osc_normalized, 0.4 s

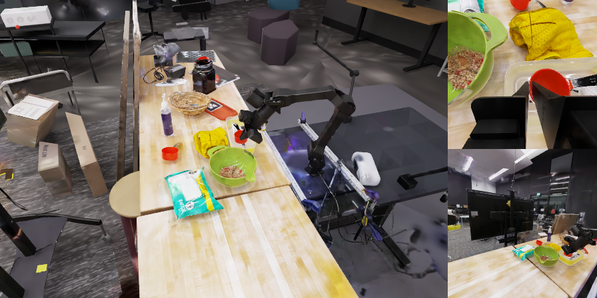R 291 -181 83, 54 -22 -81, -36 -93 1, 3. Camera 788 670 831, -33 -69 -64, -90 43 0

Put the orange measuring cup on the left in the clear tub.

[-0.001, -0.001, -0.162, 0.000, 0.000, 0.000, 1.00]
